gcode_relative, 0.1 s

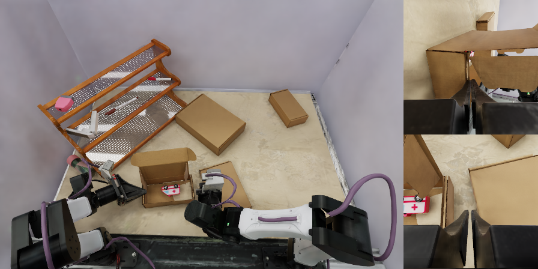R 205 -9 87, 90 17 -39, 16 -98 -8, 6. L 202 218 59, 55 -78 -29, 5 -32 95, 0. Camera -89 -3 856, 56 1 -83, 3 -100 0

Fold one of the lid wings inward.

T1 G91 G1 X2.3 Y-6.3 Z-0.2 A3.0 B2.4 C1.6 S0.0
T2 G91 G1 X0.0 Y0.5 Z0.0 A0.0 B0.0 C0.3 S0.0
